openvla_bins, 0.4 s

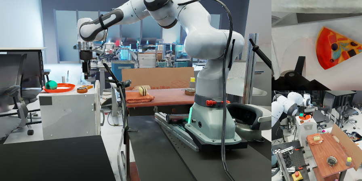R -297 -75 1247, 0 97 24, 10 24 -97, 87. Camera 374, 0 -97 -24

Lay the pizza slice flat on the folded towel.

125 143 131 128 128 128 255
